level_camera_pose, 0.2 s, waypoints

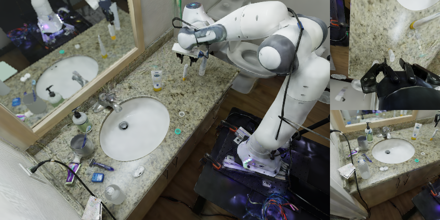R 127 836 850, 1 100 0, -92 0 38, 52. Camera 974, 0 85 53, 100 0 0
R532709463501600500408500538052

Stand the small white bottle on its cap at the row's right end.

R532713462501600500408500540052
